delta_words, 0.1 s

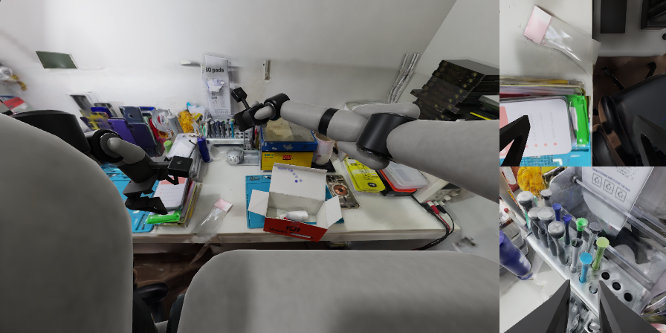R -52 373 609, -55 59 59, 73 0 69, 23. L -209 366 249, 24 97 -1, 0 -1 -100, 89. Base. Camera 549, 0 72 70, 100 0 0

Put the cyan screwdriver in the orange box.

R down 5 away 11 tipaway 0 open 1 L right 0 tipaway 0 close 1 B500500500
